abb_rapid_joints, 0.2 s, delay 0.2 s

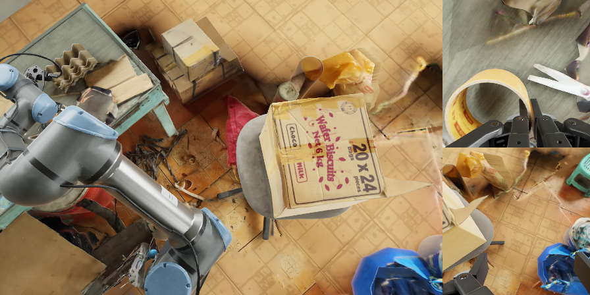R joints -72 -54 -113 -76 83 14, 375 -332 548, 48 2 -88, 3 -100 -1, 87. L joints -12 -141 -81 -48 90 59, 274 960 42, 0 0 -100, 33 -95 0, 6. Camera 181 225 1297, 20 10 -97, 46 -89 0
T_ROB_R: MoveAbsJ [-71.9,-53.9,-112.7,-75.7,82.8,13.9], vmax, fine, tool0;
T_ROB_R: g_MoveTo 87.2;
T_ROB_L: MoveAbsJ [-11.6,-141.1,-80.8,-48.0,89.8,58.6], vmax, fine, tool0;
T_ROB_L: g_MoveTo 5.8;

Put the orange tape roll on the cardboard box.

T_ROB_L: MoveAbsJ [-11.6,-138.5,-80.6,-50.8,89.8,58.6], vmax, fine, tool0;
T_ROB_L: g_MoveTo 0.5;
